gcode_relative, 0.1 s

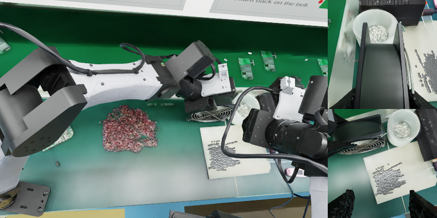R 230 -264 234, 44 0 -90, -2 -100 -1, 57. L 329 -194 115, 16 -77 -62, -97 -22 3, 41. Camera 5 3 718, 40 -11 -91, 18 -96 19

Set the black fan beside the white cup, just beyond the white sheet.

T1 G91 G1 X0.0 Y0.0 Z0.0 A0.0 B0.0 C0.0 S55.8
T2 G91 G1 X0.0 Y-0.6 Z1.9 A-0.3 B0.1 C0.1 S0.0
